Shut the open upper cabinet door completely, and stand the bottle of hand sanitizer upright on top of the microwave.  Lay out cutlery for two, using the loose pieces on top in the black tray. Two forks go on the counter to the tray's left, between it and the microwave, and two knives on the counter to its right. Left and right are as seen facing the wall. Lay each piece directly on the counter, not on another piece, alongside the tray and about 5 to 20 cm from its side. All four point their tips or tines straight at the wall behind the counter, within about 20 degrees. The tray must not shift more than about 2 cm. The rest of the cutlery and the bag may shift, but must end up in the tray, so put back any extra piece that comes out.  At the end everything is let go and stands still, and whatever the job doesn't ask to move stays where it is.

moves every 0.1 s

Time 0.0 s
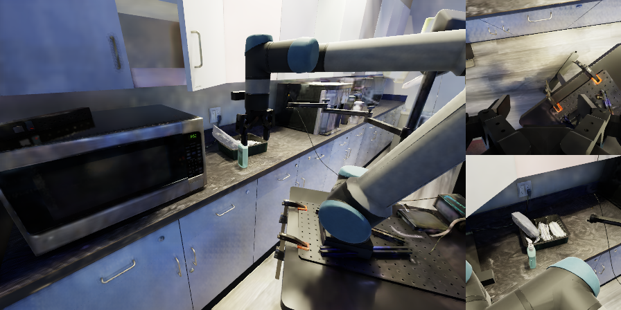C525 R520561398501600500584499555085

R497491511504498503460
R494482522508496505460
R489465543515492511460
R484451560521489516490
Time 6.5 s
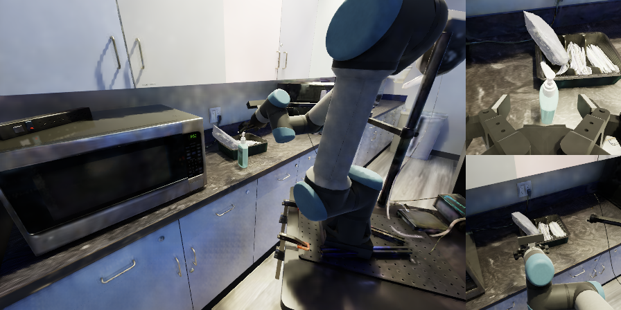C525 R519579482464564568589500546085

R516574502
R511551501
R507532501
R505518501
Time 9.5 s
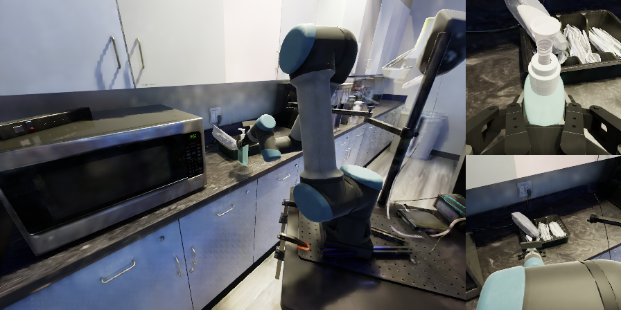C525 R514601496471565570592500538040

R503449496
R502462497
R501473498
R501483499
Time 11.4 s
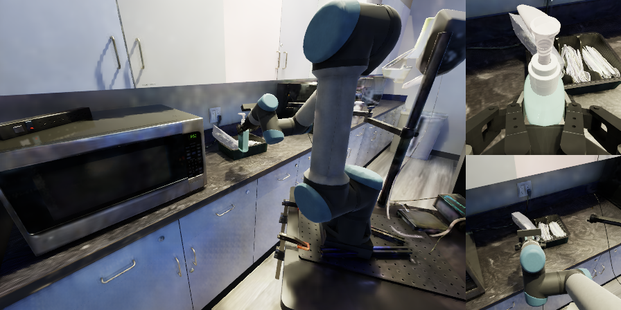C525 R514579493470564571592500539040

R477393468500492500490
R469390461500487500490
R462391456500484500490
R454394450500479500490
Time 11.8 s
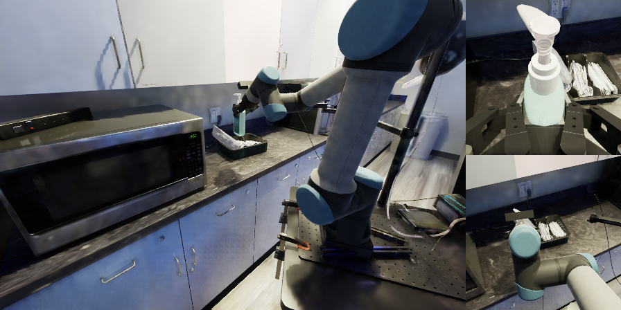C525 R507553486464564568588500547040

R448398446500475500490
R442403442500473500490
R438406440500471500490
R430417439500473500490
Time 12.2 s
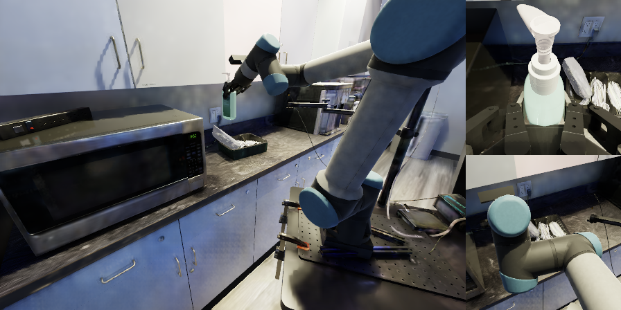C525 R494529473450564558576500565040

R423427439500475500490
R416445441500481500490
R411460444500485500490
R406478448500490500490
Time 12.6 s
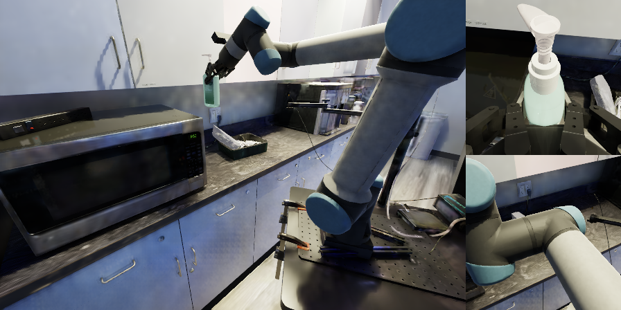C525 R474514459441564549564500577040

R403490452500494500490
R405501456499497500490
R409509459
R430521468
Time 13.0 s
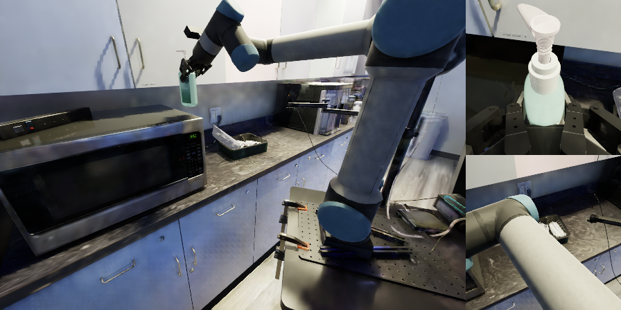C525 R452512449439564547561500579040

R450531477
R470532486
R483530492
R491523495
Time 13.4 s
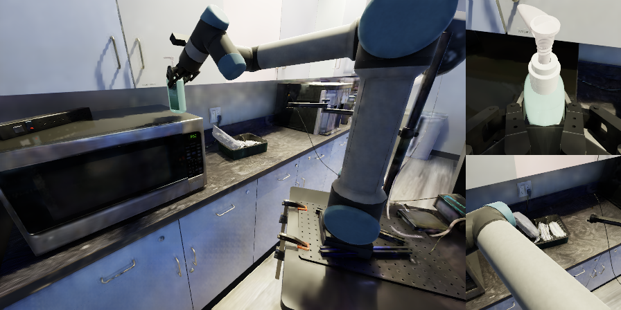C525 R443518445439564546561500580040

R495516497
R497511498500500499540
R498508498500500499540
R498506498500500499540
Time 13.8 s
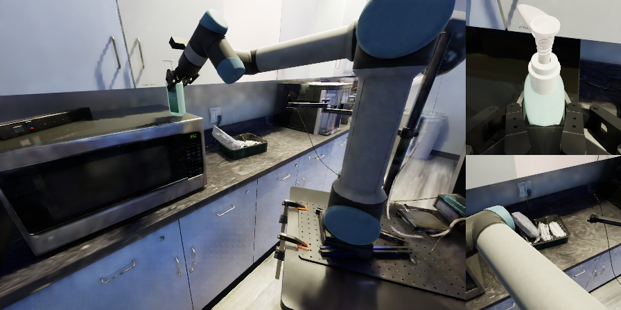C525 R443520445439564547561500579044

R498506498500500499540
R499505498500500499537
R499505499500500499523
R500503499499500500509
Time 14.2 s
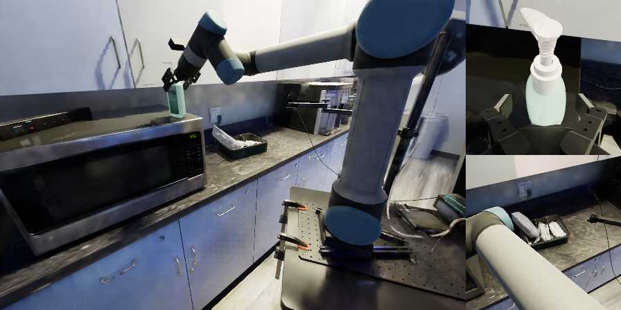C525 R442521444439564547561500579082

R500502500499500500505
hold
hold
hold
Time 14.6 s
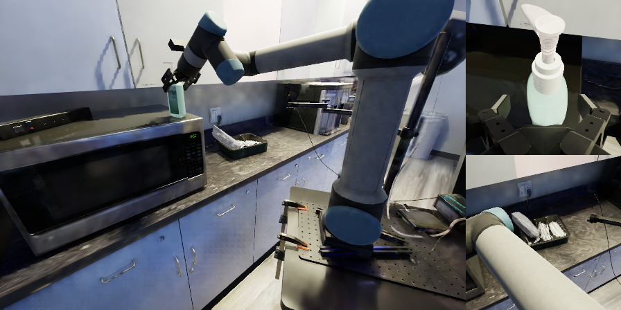C525 R442522444439564546561500580085

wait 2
R511488493
R520477485
R539458471
R554443459
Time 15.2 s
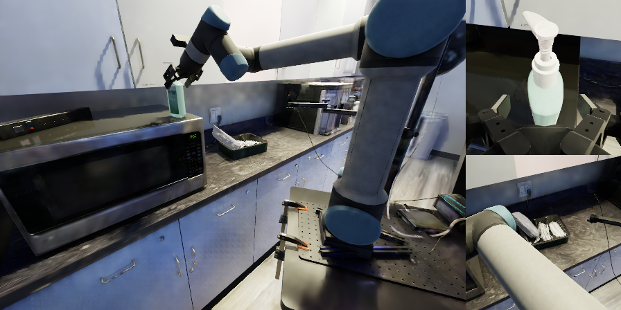C525 R446518441439565546561500579085

R562426452502500501500
R566414447503499501500
R557401450506499503500
R548390454508499505500
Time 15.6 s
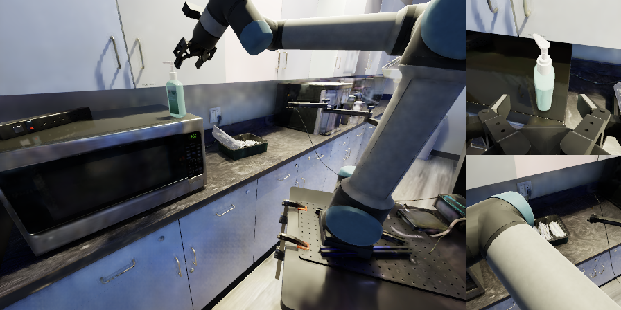C525 R461499430439564547561499580085

R535380461510499507500
R525373466512499509500
R516369471514499511500
R511367475515499512500
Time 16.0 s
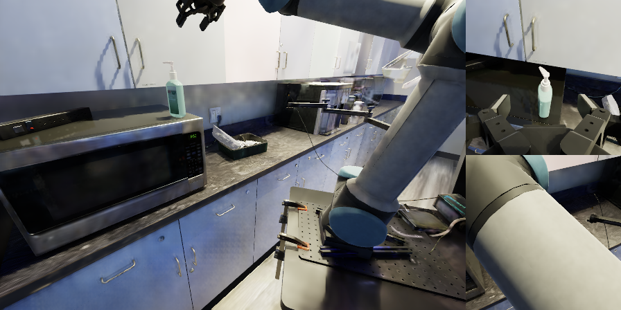C525 R467470422435555552560496580085

R507366477515499513500
R504366479515499513500
R504367479515500514500
R505367478515500515500
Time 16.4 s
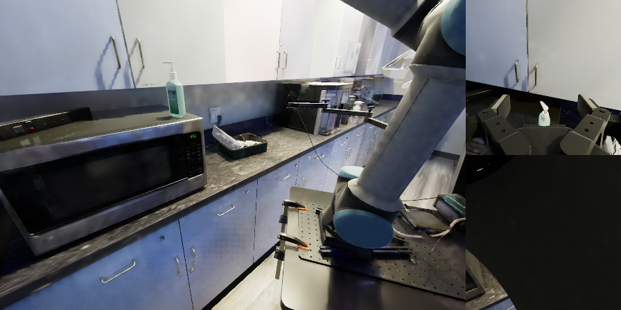C525 R468438418429541558561493579085

R509368477515501515500
R514369475515501516500
R524373472514502516500
R533376470513502516500
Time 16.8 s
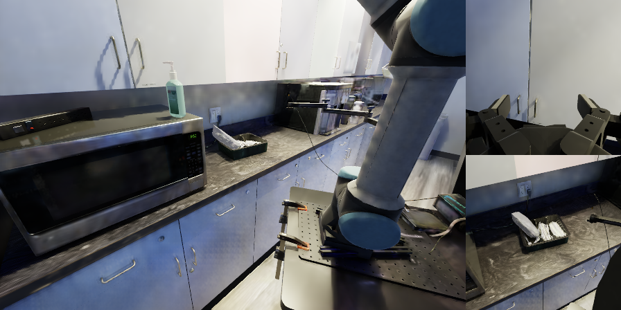C525 R471406412426524562562491578085

R548383467512503516500
R561389466511504516500
R577401467510506516500
R589410468509508516500
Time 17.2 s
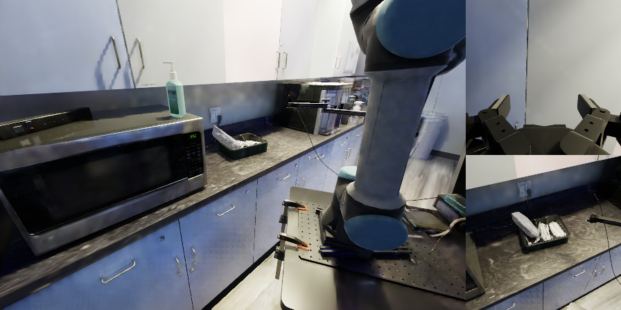C525 R484379405426508567566493575085

R601424472507512517500
R610435476505514518500
R619450482503517519500
R624461487501519520500
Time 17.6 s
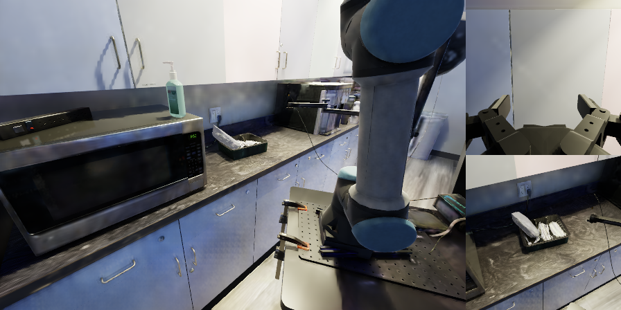C525 R509362399433493574575500567085

R629473493498520520500
R633483497495521521500
R634496502493521520500
R634506506490521520500
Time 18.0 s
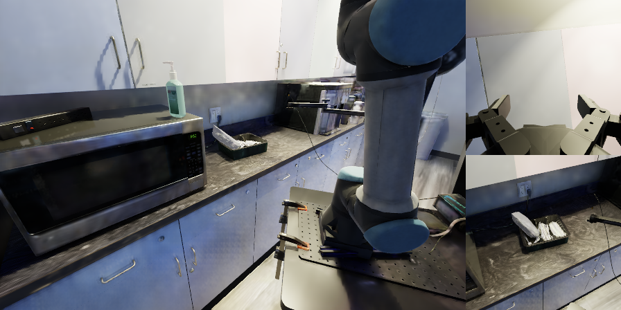C525 R540357398449485585584515552085

R632517511488520519500
R631525514486519517500
R628534517485518515500
R625540520483517514500
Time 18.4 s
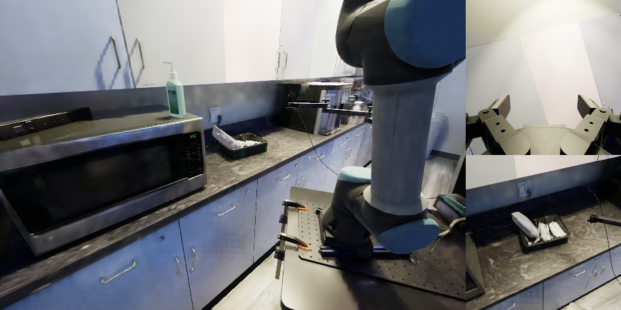C525 R572361401466489593588532536085

R622548523482515512500
R619553526481514510500
R615560530480513508500
R612565533480513507500
